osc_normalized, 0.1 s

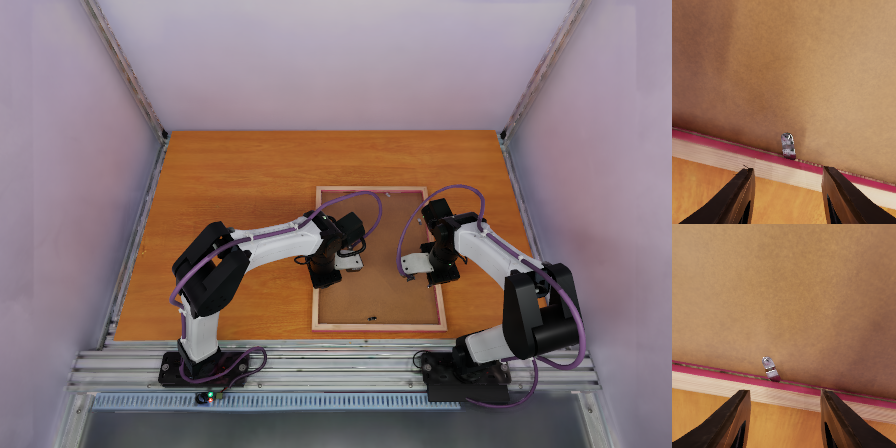R 219 -244 62, 1 2 -100, 98 21 1, 36. L 212 32 53, -1 2 -100, -95 -31 0, 36. Camera -163 4 967, 51 -1 -86, 0 -100 1

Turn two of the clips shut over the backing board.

[-0.002, 0.001, 0.004, 0.002, -0.003, -0.004, 0.23, 0.000, 0.000, 0.000, -0.001, 0.001, 0.006, 0.21]
